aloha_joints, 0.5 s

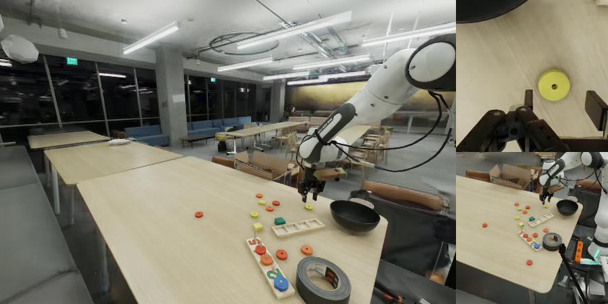R joints -19 13 -10 -128 4 143 -4, 482 -269 49, 1 0 -100, 47 88 0, 53. Camera 201 562 488, 68 -69 -25, -71 -70 -1
[-0.335, 0.235, -0.178, -2.226, 0.075, 2.489, -0.077, 0.63]

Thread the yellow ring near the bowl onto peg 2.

[-0.337, 0.296, -0.174, -2.230, 0.096, 2.548, -0.093, 0.62]
